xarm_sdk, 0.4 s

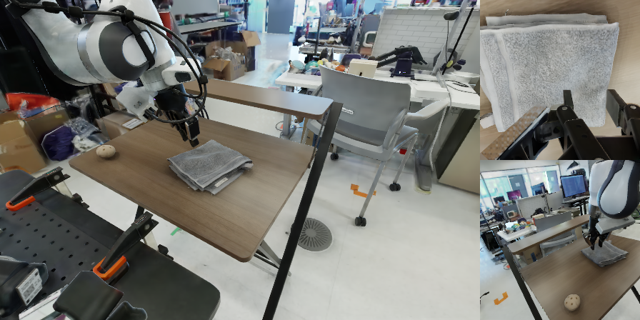R 625 35 78, 23 -6 -97, 28 96 0, 40. Camera 229 -383 393, 69 45 -57, 53 -85 -2
arm.set_servo_cartesian([625.0, 35.5, 77.9, 179.9, 13.6, 163.7])
arm.set_gripper_position(381)

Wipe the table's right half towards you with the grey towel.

arm.set_servo_cartesian([641.8, 30.3, 36.4, 179.7, 13.7, 164.0])
arm.set_gripper_position(385)
